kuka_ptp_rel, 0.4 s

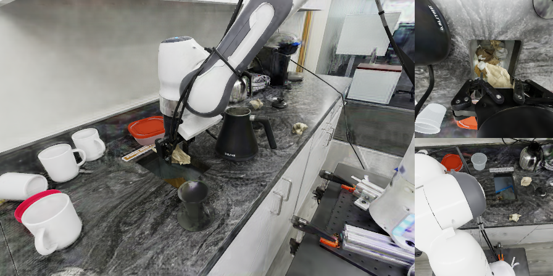R joints 24 21 0 -120 -7 150 29, 567 251 33, 15 1 -99, -1 100 1, 67. Camera 143 576 401, 58 -65 -50, -76 -65 -4

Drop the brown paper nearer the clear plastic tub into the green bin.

PTP_REL {A1 0.03, A2 1.26, A3 -0.08, A4 -0.16, A5 -0.33, A6 1.41, A7 0.34}
GRIP(27.7)
